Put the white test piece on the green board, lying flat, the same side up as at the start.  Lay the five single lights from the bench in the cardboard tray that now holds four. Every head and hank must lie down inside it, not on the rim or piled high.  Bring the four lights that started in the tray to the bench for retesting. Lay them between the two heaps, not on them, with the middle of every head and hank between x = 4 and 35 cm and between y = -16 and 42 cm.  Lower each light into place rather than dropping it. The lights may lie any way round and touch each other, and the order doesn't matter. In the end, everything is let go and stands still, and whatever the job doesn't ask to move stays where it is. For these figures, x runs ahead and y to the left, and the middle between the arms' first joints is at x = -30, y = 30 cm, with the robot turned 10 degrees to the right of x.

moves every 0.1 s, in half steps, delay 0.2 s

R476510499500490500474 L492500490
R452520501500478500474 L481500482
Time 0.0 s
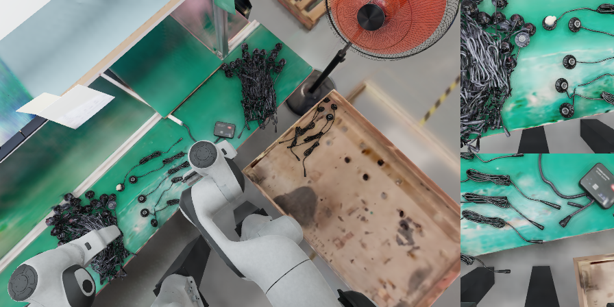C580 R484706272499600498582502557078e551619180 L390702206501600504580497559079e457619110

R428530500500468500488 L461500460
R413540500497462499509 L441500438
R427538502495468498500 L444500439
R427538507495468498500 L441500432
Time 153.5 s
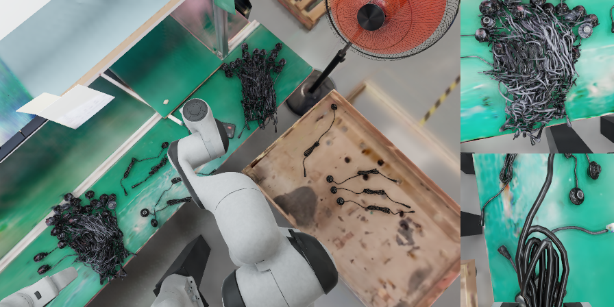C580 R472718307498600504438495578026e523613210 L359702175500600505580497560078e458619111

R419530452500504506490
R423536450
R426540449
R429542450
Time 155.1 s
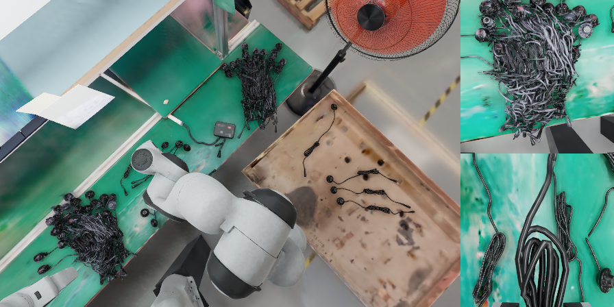C580 R428742276495600505440493579026e510619229 L359702175500600505580497560078e458619111

R452572473
R456576477
R459574480
R459572480
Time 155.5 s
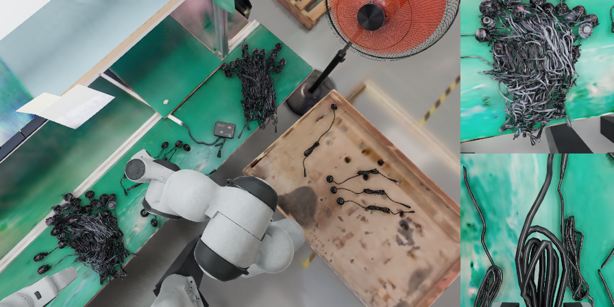C580 R420752270495600505439493579026e503624235 L359702175500600505580497560078e458619111

R459568480
R459560480
R459554480
R457548479
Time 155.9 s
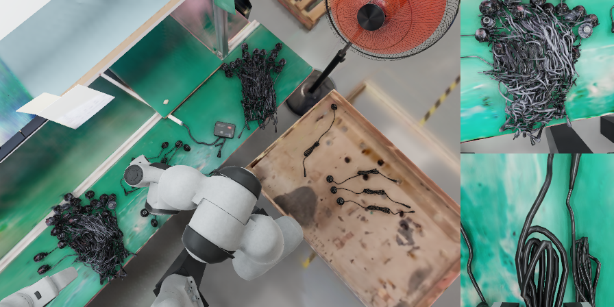C580 R415762266495600504440494579026e495630240 L359702175500600505580497560078e458619111

R457544479
R457538481
R461532484
R474524494
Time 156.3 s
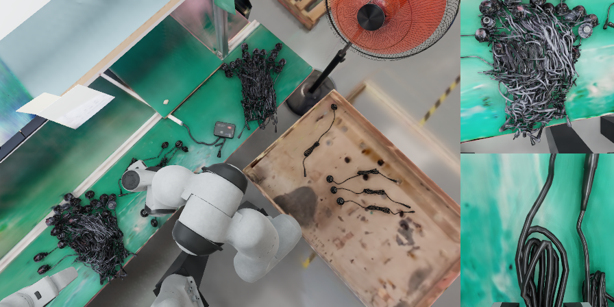C580 R409769261496600504440495579026e489635242 L359702175500600505580497560078e458619111

R484518503
R492510508503500501522
R498502510504500500522
R497498508505500502518
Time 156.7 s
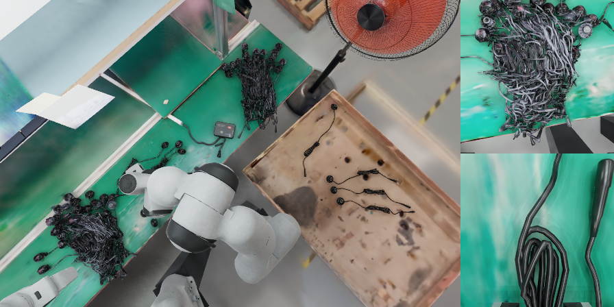C580 R406773260496600503440495579029e485638243 L359702175500600505580497560078e458619111

R498496505
R497494503
R497494503
R500494504
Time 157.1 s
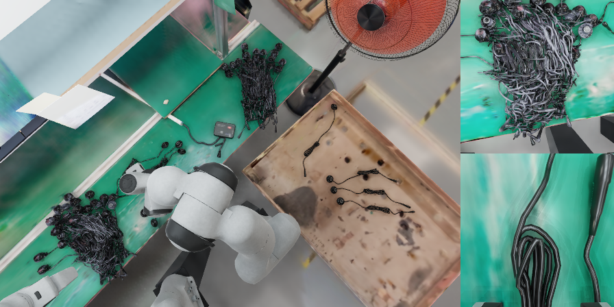C580 R406774260496600504440494579046e484639243 L359702175500600505580497560078e458619111

R500494504
R502456504
R503418501
R513382495497510499500
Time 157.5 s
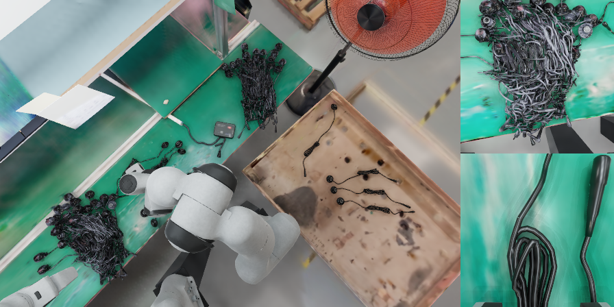C580 R406774261495600505440493579046e485638242 L359702175500600505580497560078e458619111

R531358485496520495500
R564376471493526494500
R595404458495528493500
R608438452495528493500
